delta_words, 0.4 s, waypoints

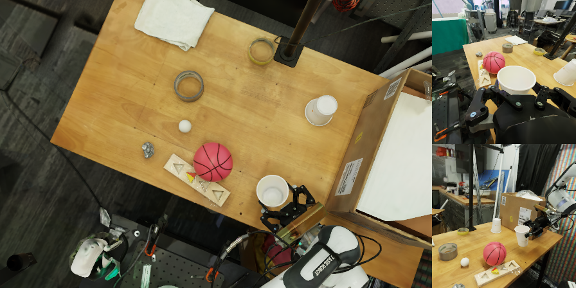R 155 1231 27, -53 49 69, 80 2 60, 82. Camera 1361, 0 99 13, 100 0 0

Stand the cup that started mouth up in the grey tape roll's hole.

R left 2 up 16 tipaway 1 ccw 1 tipleft 1 open 1
